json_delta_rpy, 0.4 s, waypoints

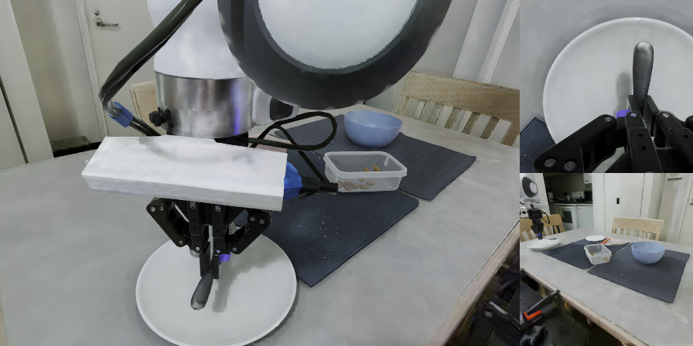R 424 363 59, -2 2 -100, 74 67 -1, 10. Camera 194 504 324, 66 -59 -47, -65 -76 5

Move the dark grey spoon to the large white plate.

{"arm": {"position": {"x": -13.5, "y": -0.9, "z": -28.0}, "rotation": {"roll": -1.0, "pitch": -1.3, "yaw": -0.6}, "grip": 0.01}}
